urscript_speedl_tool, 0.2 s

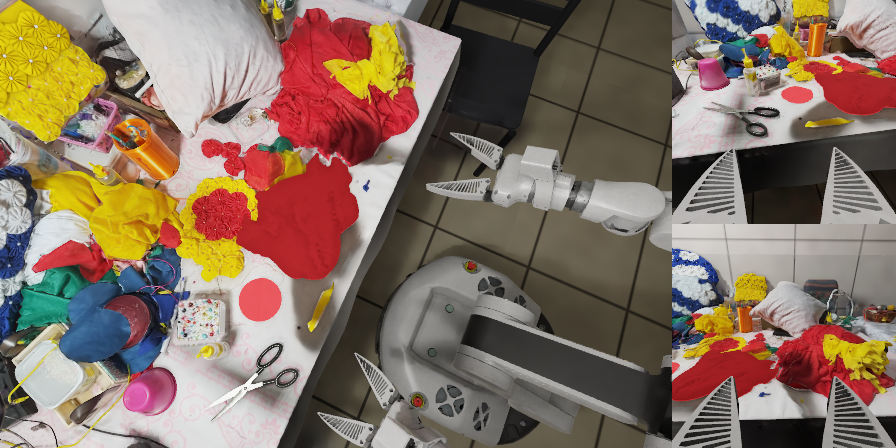R 226 699 350, -85 32 43, 45 0 89, 119. L 12 799 -100, -68 57 46, 56 0 83, 119. Base. Camera 866, 0 96 29, 100 0 0

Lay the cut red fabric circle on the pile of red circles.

speedl(in_tool([0.000, 0.000, 0.000, 0.00, 0.00, 0.00]), a=5) # right
rq_move(2) # right
speedl(in_tool([0.000, 0.000, 0.000, 0.00, 0.00, 0.00]), a=5) # left
rq_move(2) # left
set_base([0.047, -0.011, -0.04])
